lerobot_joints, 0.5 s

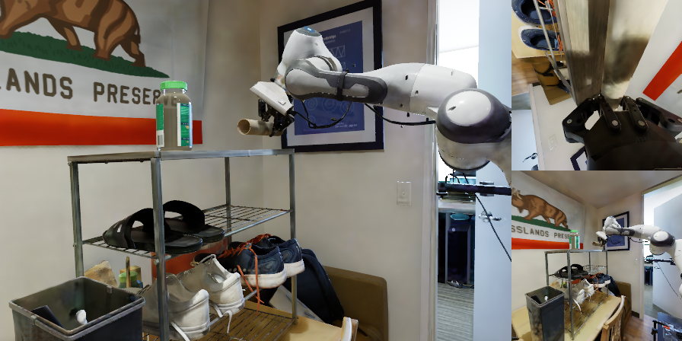R joints -46 32 56 -52 -46 114 84, 769 -235 693, 62 -32 -72, 78 16 60, 34. Camera 130 694 621, 60 -80 -6, -80 -60 -2
{"j1.pos": -45.9, "j2.pos": 31.9, "j3.pos": 55.6, "j4.pos": -51.9, "j5.pos": -45.8, "j6.pos": 113.8, "j7.pos": 84.3, "grip.pos": 39}

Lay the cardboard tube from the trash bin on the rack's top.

{"j1.pos": -43.4, "j2.pos": 33.6, "j3.pos": 54.9, "j4.pos": -54.2, "j5.pos": -47.2, "j6.pos": 113.4, "j7.pos": 84.2, "grip.pos": 60}
